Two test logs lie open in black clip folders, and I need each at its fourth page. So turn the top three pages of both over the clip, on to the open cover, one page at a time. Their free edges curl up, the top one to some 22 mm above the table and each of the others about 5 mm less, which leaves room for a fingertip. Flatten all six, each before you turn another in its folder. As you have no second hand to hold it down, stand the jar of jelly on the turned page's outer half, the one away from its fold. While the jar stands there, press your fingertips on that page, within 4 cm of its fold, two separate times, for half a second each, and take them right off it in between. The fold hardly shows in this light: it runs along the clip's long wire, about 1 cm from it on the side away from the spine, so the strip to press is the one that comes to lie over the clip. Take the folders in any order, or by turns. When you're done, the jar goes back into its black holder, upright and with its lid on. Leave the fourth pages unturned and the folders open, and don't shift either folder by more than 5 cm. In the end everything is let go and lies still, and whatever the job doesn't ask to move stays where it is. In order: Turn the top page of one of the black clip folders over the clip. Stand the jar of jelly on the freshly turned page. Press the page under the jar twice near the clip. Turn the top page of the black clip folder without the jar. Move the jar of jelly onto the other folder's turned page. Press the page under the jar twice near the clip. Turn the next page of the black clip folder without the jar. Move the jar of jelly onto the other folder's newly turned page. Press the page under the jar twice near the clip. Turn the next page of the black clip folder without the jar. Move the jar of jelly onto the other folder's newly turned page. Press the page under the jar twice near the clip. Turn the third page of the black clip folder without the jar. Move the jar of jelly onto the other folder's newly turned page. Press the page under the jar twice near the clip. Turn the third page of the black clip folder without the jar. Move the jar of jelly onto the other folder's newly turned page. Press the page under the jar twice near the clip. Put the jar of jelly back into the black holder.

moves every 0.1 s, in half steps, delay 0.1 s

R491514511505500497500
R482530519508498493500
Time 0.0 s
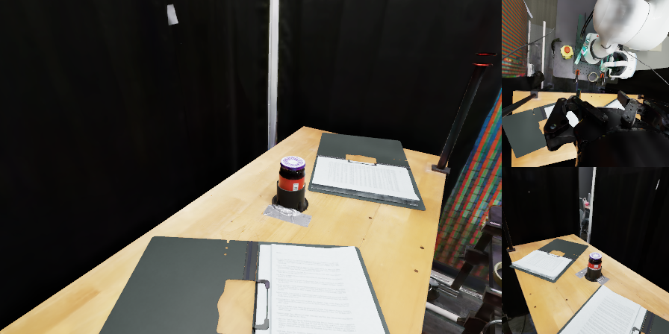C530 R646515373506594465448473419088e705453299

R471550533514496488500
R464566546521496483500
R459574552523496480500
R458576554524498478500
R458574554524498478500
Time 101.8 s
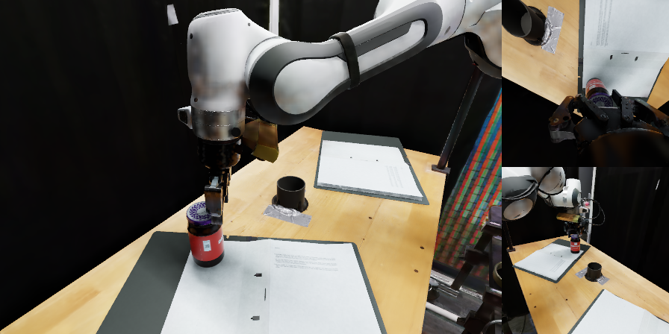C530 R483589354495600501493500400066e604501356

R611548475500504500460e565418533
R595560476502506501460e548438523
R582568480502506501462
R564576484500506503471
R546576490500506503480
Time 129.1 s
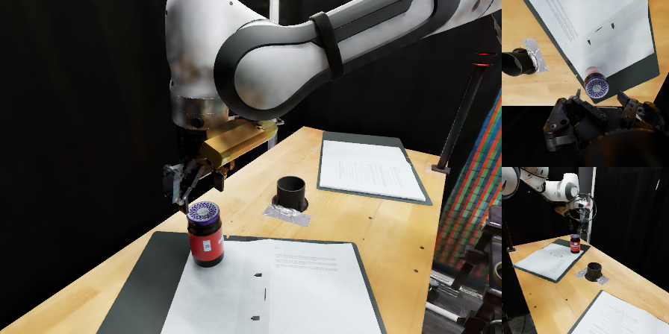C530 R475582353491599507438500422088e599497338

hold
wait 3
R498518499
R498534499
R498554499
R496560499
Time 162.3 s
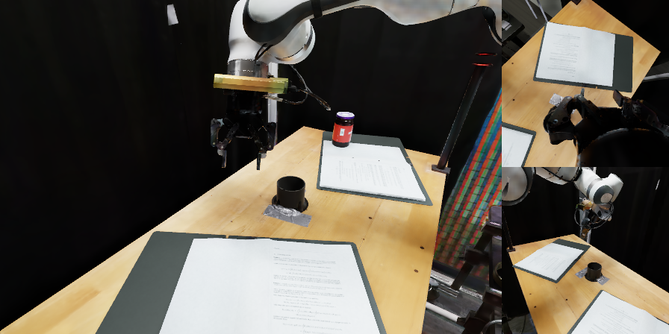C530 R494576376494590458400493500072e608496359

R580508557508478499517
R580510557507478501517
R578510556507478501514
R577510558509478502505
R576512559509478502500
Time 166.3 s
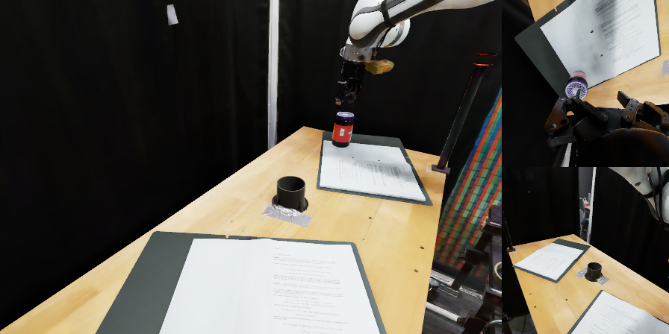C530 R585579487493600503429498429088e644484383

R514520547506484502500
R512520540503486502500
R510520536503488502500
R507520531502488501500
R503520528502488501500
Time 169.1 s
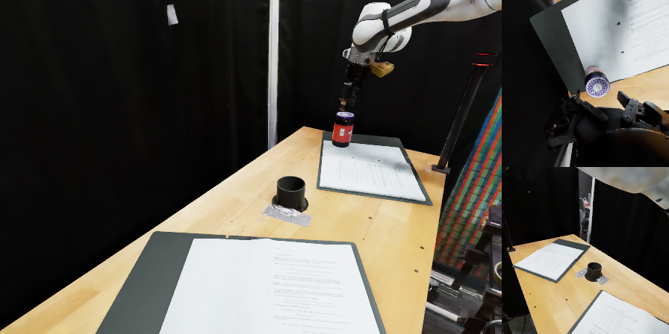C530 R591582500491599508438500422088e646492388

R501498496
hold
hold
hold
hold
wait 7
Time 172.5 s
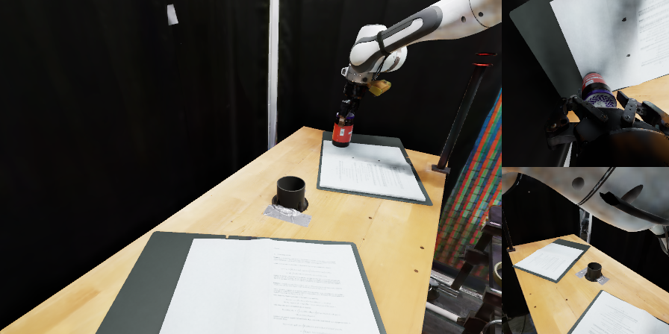C530 R592597498491599506437498422080e646497390

R496510515503498500460
R494510511503498500460
R494510511503498500460
R494510511503498500460
R494510511
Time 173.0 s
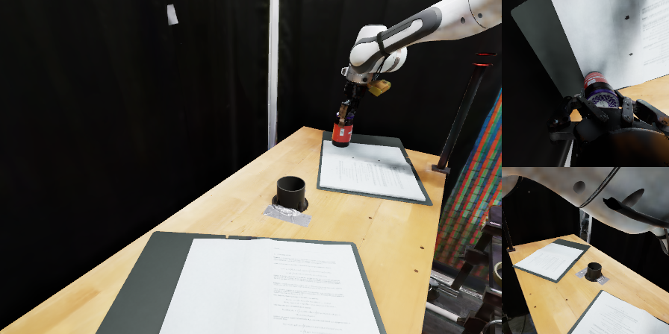C530 R592597499490599506437499422071e646497391

R494510511
R495510509
R495510509
R495510509
R495510509
R495510509
R495510509
R495510509
R495510509
R495510509
R495510509
R498498503
R501484496
R500470497
R500454497
R489432491
R478410483
R462408460
R452414437
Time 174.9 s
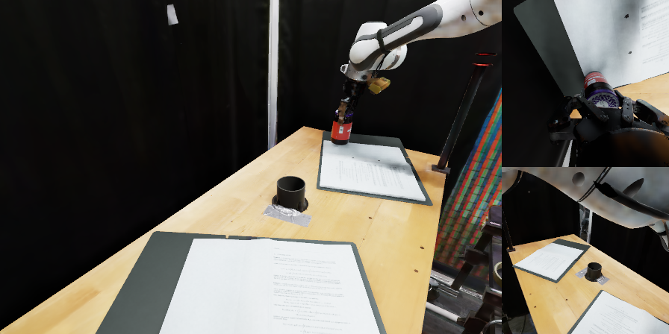C530 R590593500490599508438500421071e645496390

R447430415
R450444402495504496490
R454450400495506496490
R457452403498506496490
R459450407500506497490
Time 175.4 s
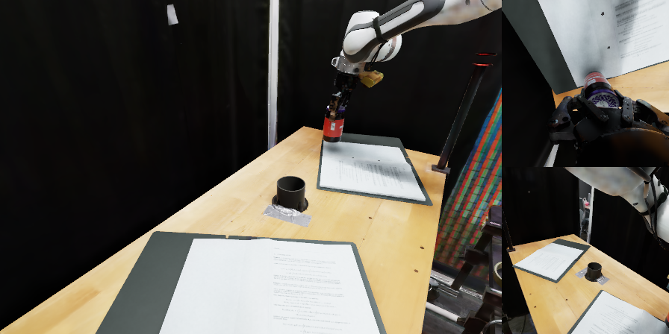C530 R578587488490599506440499420071e642488385

R460450408502506497490
R460448408502506497490
R462448409502506497490
R462448409502506497490
R463450410502506497490
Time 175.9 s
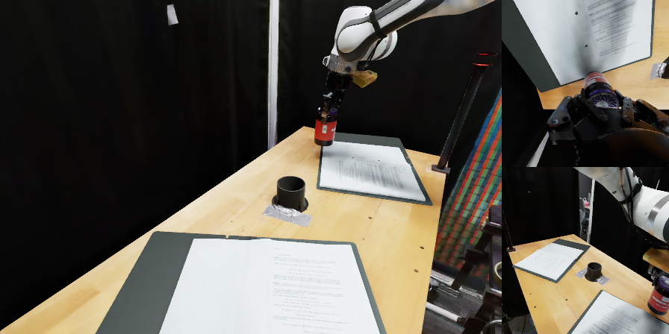C530 R566584474489599505440498420071e639481378

R465450412504506498490
R465452412505506497490
R465452412505506497490
R464452413505506497490
R464450413504506498490
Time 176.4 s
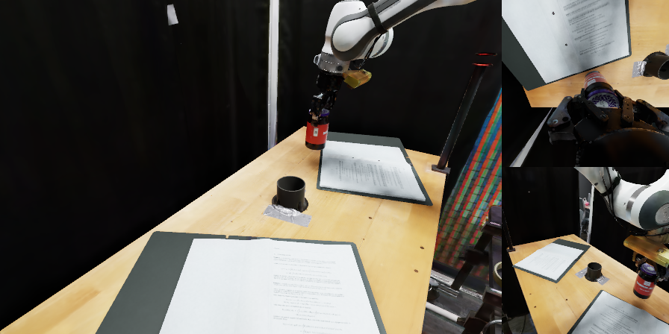C530 R555581460489599505440498420071e636476372

R464450416504506498490
R466452417505506497490
R466454417505506497490
R464456416505506497490
R463456418504506498490
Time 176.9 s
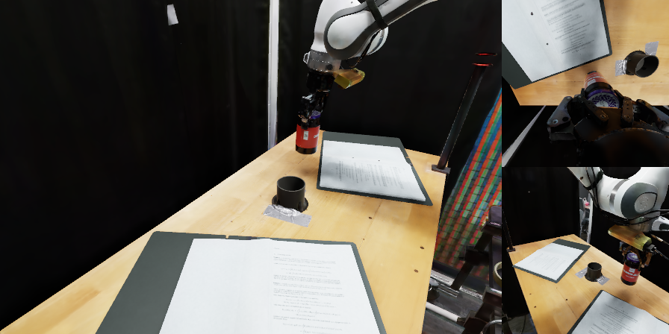C530 R544578446490599505439498420071e633472366

R464458419504506498490
R463460420504506498490
R465464422505506497490e493468451
R463466420505506497490e493472451
R465468422505506497490
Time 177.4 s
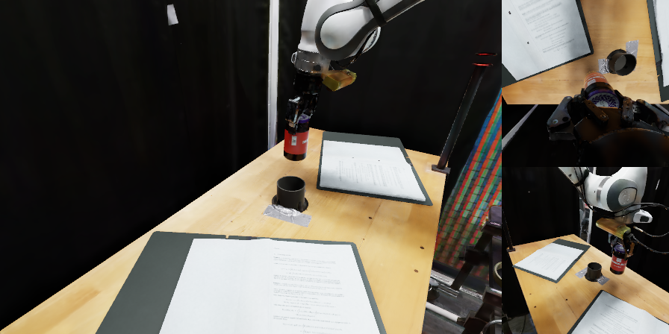C530 R533577432489599505439498420071e629471361

R465468422505506497490
R467468426505506497490
R469466430505506497490
R467466431505506497490
R465466432505506497490
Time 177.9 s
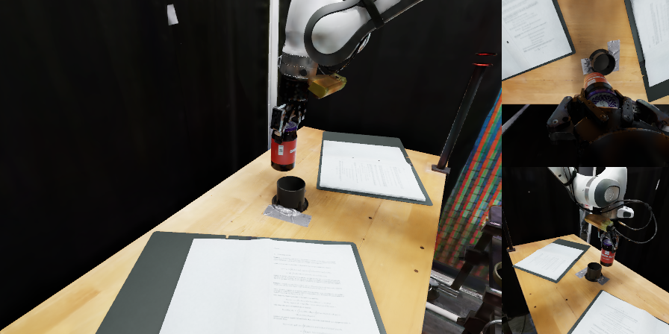C530 R522577417490599505440498420071e625471356

R462466432505506497490
R457466431504506498490
R455468431504506498490
R452470435504506498490
R449474435505504497490
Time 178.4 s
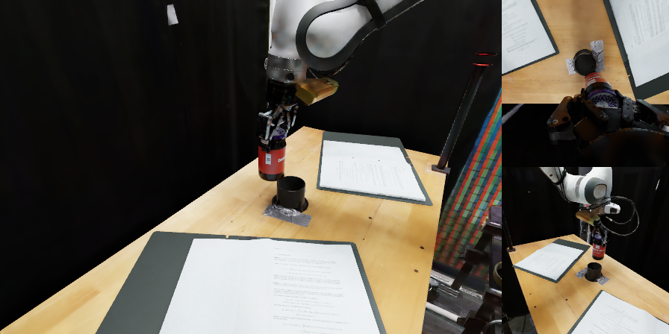C530 R512576402489599506440498420071e621471352

R448478434504502495490
R448482434504498495490
R446486435502496497490
R445488437502492497490
R447490438502488497490
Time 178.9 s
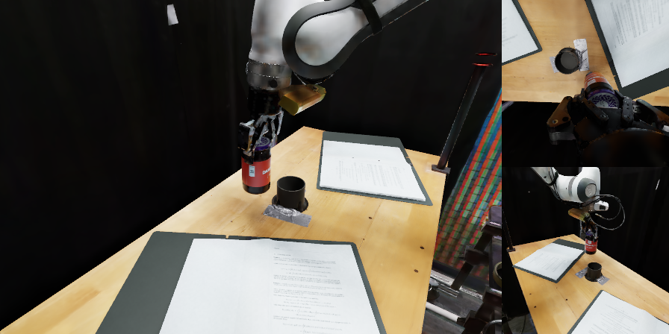C530 R503576389489599506442498418071e617474348

R446494440504482495490
R444496438504476495490
R444498438504472495490
R441498439504470498490
R441498439504468498490
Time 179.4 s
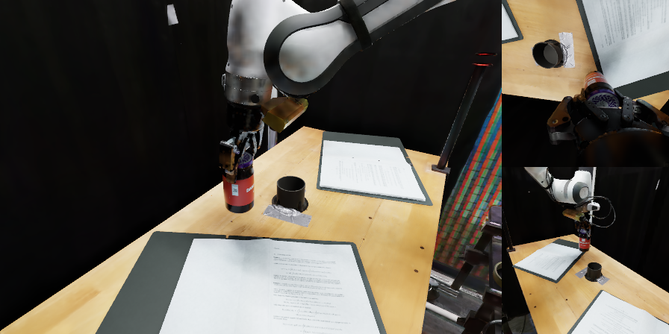C530 R491580374489599504455499411071e610481345

R441498439504466498490
R441498439502466497490
R440498440502466497490
R439500442504468498490
R437502441504468498490
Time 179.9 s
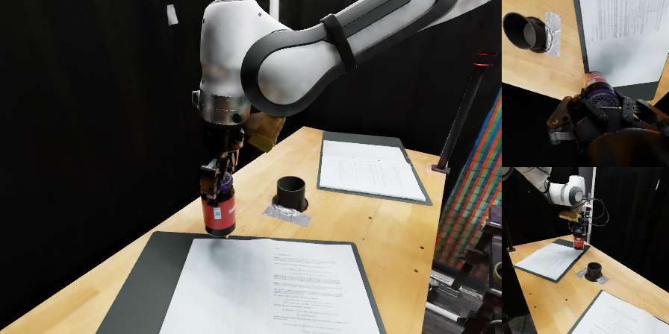C530 R481585361488599502475499403071e604490342

R445514450504472498490
R452522460503476500490
R464518477503484500490
R478518493503490500490
R486510502503494500490
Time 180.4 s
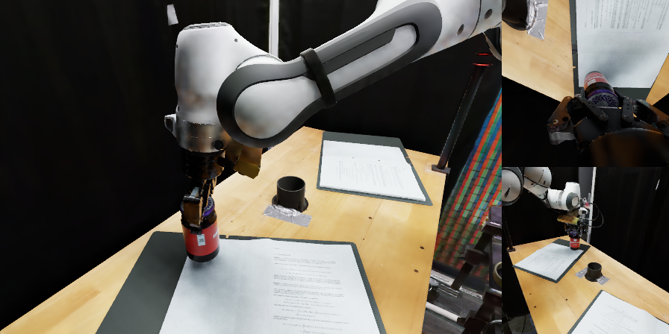C530 R473593351488599500490499401071e598501339

R489500504
R490492503
R490490503
R492492501
R492498501
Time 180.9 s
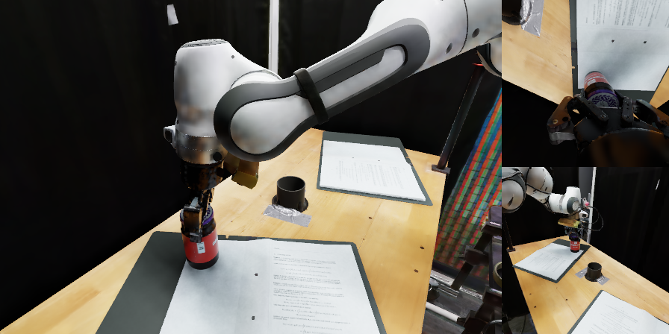C530 R472598351488599500491499400071e596505339

R492500501
R492506501
R492510501
R492512501
R494512501
R494512501
R494512501e493518489
R494512501
R494512501
R494512501
R494512501
R494512501
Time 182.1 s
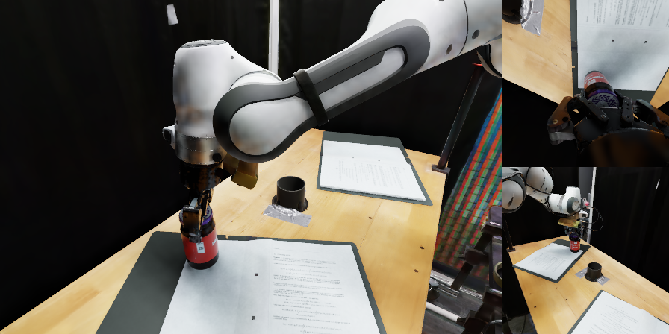C530 R472598351488599500492499400071e596506338

R494512501503500500517
R494512501503500500517
R494512501503500500517
R494510501501500498510
R496502499
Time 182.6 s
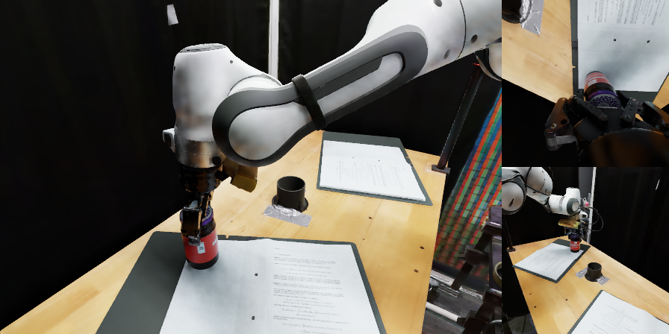C530 R472599352488599501492500400087e596507338

R497494498
R501490498
R506490499
R509494502
R510498500
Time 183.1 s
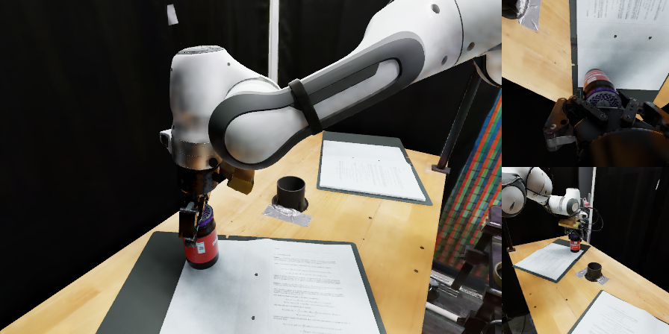C530 R470599351487599501492500400088e595509337

R507500501
R506500499
R508480499
R508460499
R518438499
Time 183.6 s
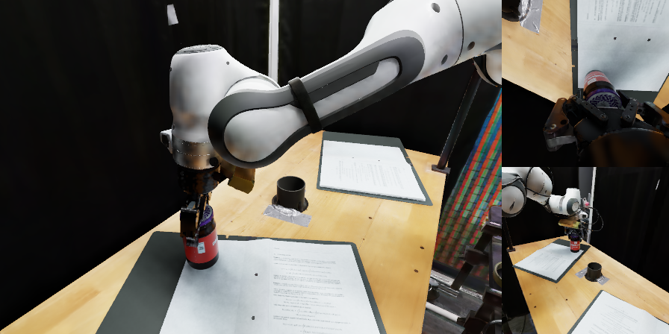C530 R471599352488599501492500400088e595508337

R528420497
R555434495
R580454492
R603482489498500499477
R614500487498500499477
